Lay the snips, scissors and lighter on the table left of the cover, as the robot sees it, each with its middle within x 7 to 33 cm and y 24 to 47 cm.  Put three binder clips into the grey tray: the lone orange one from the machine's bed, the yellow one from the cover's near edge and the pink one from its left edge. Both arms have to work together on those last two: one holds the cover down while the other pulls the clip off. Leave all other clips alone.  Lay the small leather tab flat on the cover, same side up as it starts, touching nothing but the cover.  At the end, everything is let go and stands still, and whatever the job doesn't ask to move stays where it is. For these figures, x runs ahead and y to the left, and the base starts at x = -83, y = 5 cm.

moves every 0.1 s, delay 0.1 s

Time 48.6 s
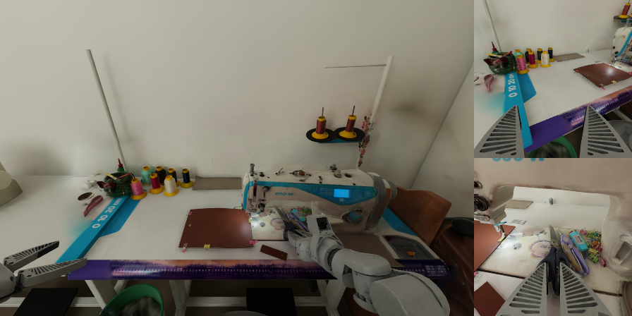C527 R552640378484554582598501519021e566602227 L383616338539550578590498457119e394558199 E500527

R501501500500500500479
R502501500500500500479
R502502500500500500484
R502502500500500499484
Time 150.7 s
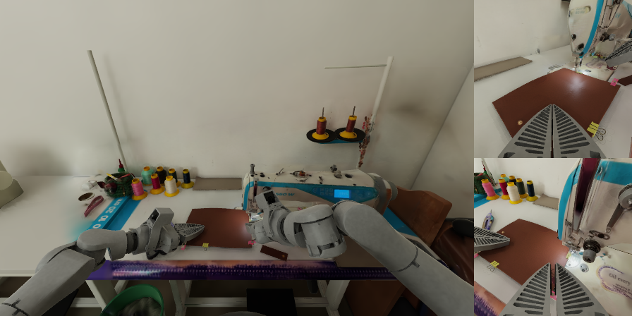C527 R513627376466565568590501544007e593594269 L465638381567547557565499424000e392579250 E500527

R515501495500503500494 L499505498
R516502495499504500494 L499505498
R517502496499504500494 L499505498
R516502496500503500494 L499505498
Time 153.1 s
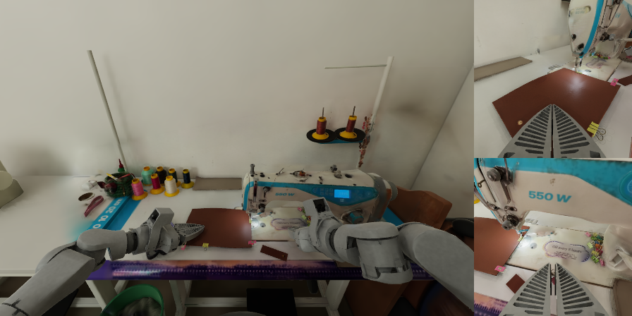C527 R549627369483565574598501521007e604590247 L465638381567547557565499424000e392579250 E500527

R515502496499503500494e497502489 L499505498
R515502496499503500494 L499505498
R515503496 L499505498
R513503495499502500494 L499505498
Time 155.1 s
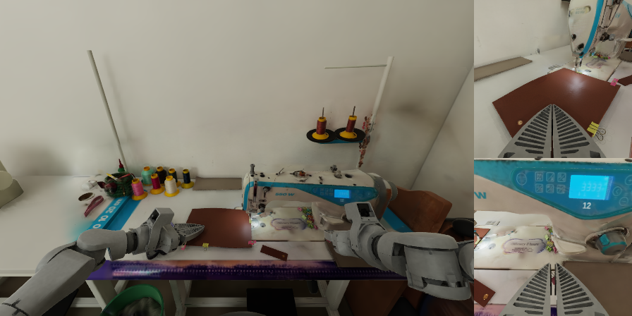C527 R578627365498565576600501502006e603589231 L465638381567547557565499424000e392579250 E500527

R517502497500504499494 L499505498
R517502497500503499494 L499505498
R517501498500504500494 L499505498
R516501497499504500494e496502496 L499505498
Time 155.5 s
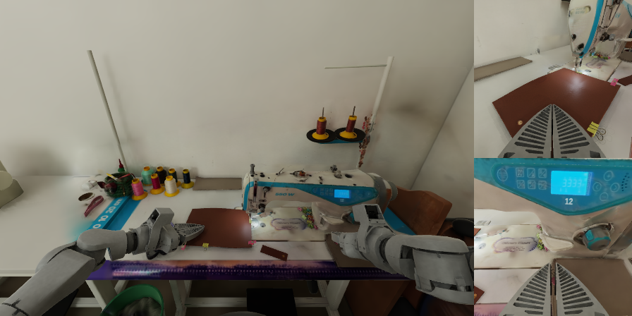C527 R584627364501565576600501498006e603589229 L465638381567547557565499424000e392579250 E500527

R517501498499503500494 L499505498
R516501498500503500494 L499505498
R515502497500503500494 L499505498
R516502497500503500494 L499505498
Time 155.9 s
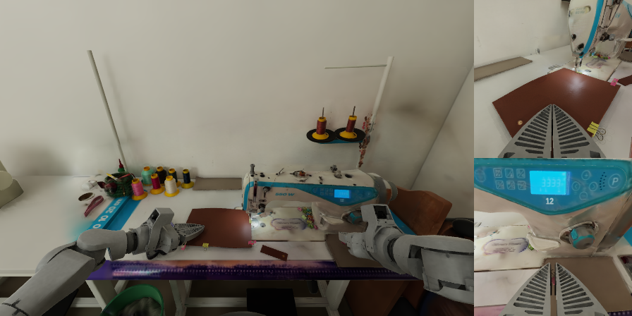C527 R590627363505565576600501493006e603589227 L465638381567547557565499424000e392579250 E500527

R517501498500503500494 L499505498
R517502498499504500494 L499505498
R517501499499504500494 L499505498
R516500499500503500494 L499505498
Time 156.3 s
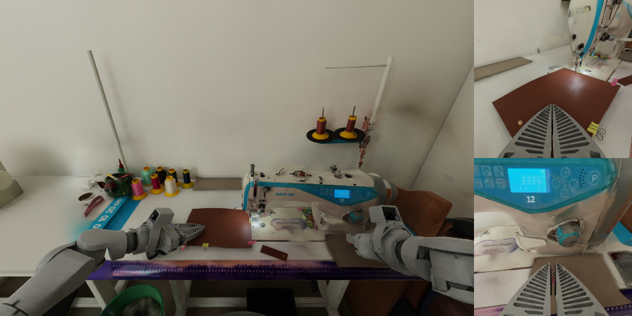C527 R596627362508565575599501489006e603588226 L465638381567547557565499424000e392579250 E500527

R516501499500503500494 L499505498
R517503498500503500494 L499505498
R518501498500504500494 L499505498
R517501498500504500494e497502499 L499505498
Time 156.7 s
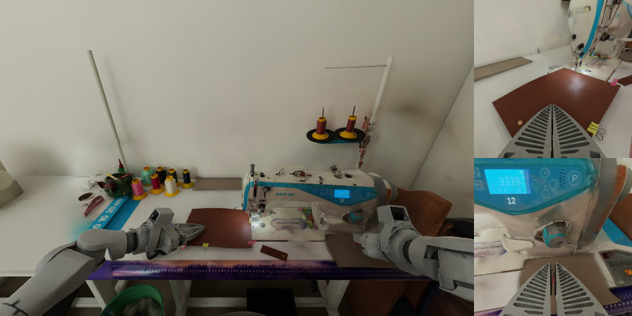C527 R602628362511565575599501485006e602588225 L465638381567547557565499424000e392579250 E500527

R517501499500504500494 L499505498
R517502499499503500494 L499505498
R517501499499503500494 L499505498
R514501499 L499505498
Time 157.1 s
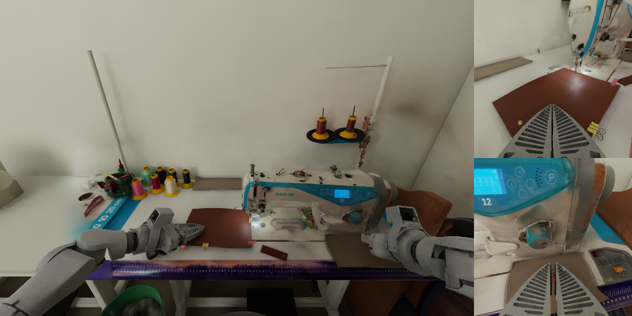C527 R608628362514565574598501481006e602588225 L465638381567547557565499424000e392579250 E500527

R515501499500503500494 L499505498
R516503498500503500494 L499505498
R518502498500504499500 L499505498
R518501499500504500500 L499505498
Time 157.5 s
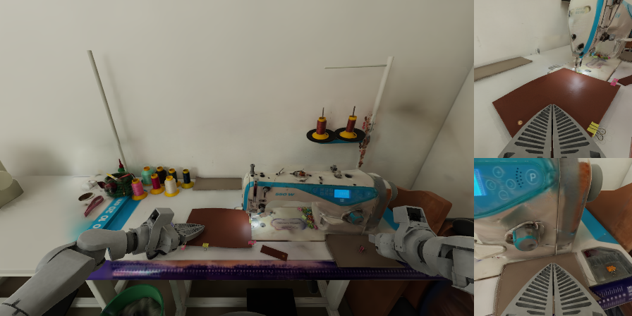C527 R613628361516565574597501478000e602588225 L465638381567547557565499424000e392579250 E500527

R519500499500504500500 L499505498
R500500500500500500500 L499505498
R500500500500500500500 L499505498
R503500500 L499505498
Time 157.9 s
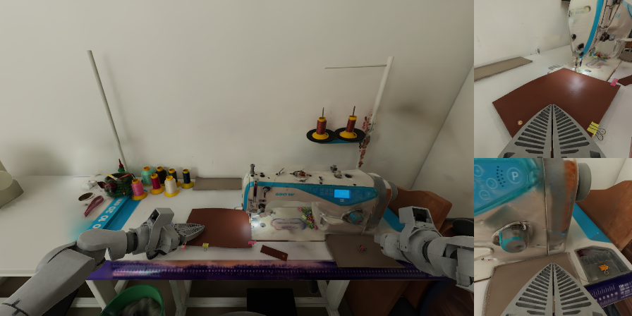C527 R615629361518566573597501476000e602588225 L465638381567547557565499424000e392579250 E500527

R505499500 L499505498
R502499500 L499505498
R502499500 L499505498
R499500500503505498538 L500505498
R497501499506508497538 L499505498
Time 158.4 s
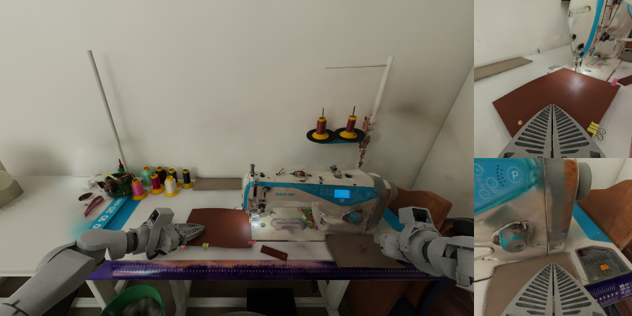C527 R617629361521564574596500473011e600589223 L465638381567547557565499424000e392579250 E500527

R493503498506508498526 L499505498
R494503498505508499505 L499505498
R495502499505507499500e471512492 L499505498
R496502499505507498500e469511493 L499505498
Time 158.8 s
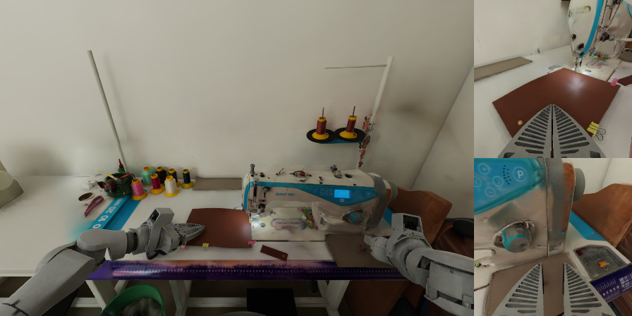C527 R614630360531557576593499463036e592592219 L465638381567547557565499424000e392579250 E500527

R494502499504506499500 L499505498
R496500500504505499500 L499505498
R497500500504505499500 L499505498
R497502498503506499500e469508496 L499505498
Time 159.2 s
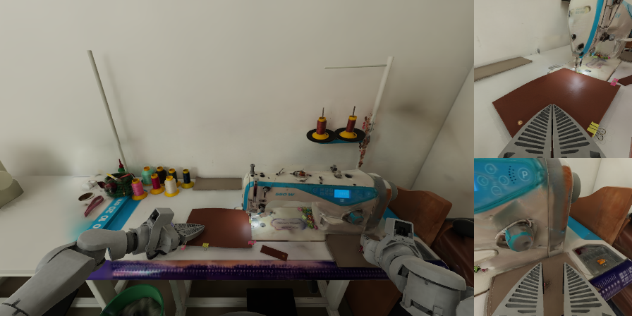C527 R612630360537552577590500456037e582595216 L465638381567547557565499424000e392579250 E500527

R498503498503506498500e465508497 L499505498
R493503500504505500500 L499505498
R496501500503503500500 L499505498
R499501499502503499500e478503498 L499505498
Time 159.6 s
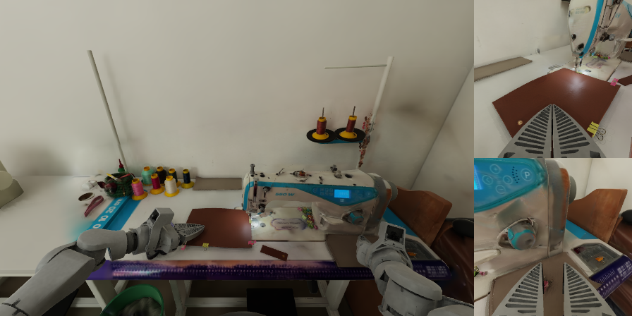C527 R610630360543548577587500451037e572597215 L465638381567547557565499424000e392579250 E500527

R499503498502504499500e471503498 L499505498
R494506498503505500500 L499505498
R495503500504505499500 L499505498
R497502499503506499500e474500500 L499505498
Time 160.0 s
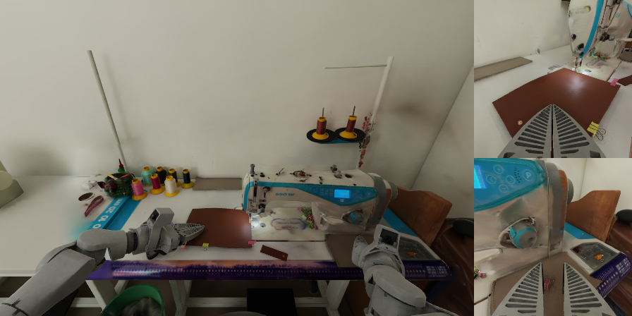C527 R609631359549543576584500446037e564598214 L465638381567547557565499424000e392579250 E500527

R499502499502504499500e473500501 L499505498
R498502500 L499505498
L499505498
L499505498
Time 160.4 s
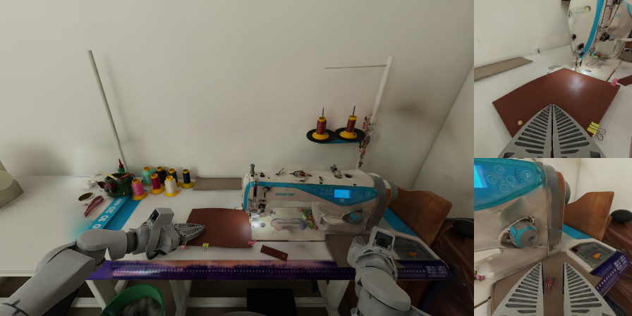C527 R609631359552542575582501443037e559598214 L465638381567547557565499424000e392579250 E500527

L499505498
L499505498
L499505498
L499505498
L499505498
L499505498
L499505498
L499505498
L499505498
L499505498
R500506503 L499505498
R500511506 L499505498
R499509506 L499505498
R499507505e487501505 L499505498
